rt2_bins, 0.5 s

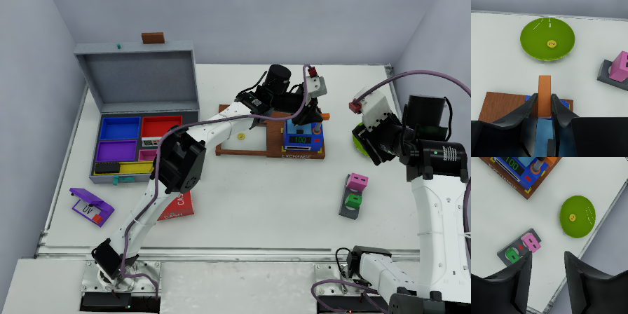R 263 -309 296, 69 20 -69, 57 -75 35, 36. L 430 -232 165, 7 -96 -27, -100 -7 2, 14. Camera -166 6 976, 49 0 -87, 1 -100 0

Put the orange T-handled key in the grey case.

0 128 128 128 128 128 128 147 142 176 156 137 130 157 255
